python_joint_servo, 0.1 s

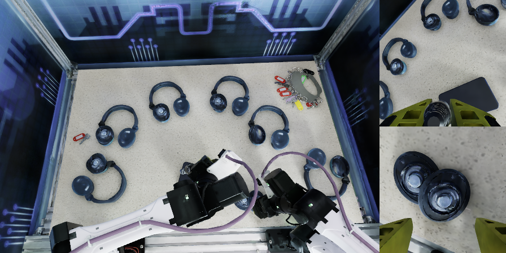R joints 36 50 31 -57 -5 15, 121 -203 64, 14 21 -97, 38 -91 -15, 58. L joints -71 90 84 -54 -38 -14, 217 -15 236, 70 -17 -69, -57 -72 -40, 16. Camera 38 42 917, 40 0 -92, -4 -100 -1
right.servo_j([0.626, 0.871, 0.541, -1.003, -0.093, 0.263])
right.gripper.move(0.058)
left.servo_j([-1.242, 1.568, 1.466, -0.948, -0.659, -0.246])
left.gripper.move(0.016)

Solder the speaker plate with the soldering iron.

right.servo_j([0.660, 0.836, 0.432, -0.855, -0.063, 0.290])
right.gripper.move(0.059)
left.servo_j([-1.225, 1.528, 1.348, -0.853, -0.655, -0.229])
left.gripper.move(0.000)
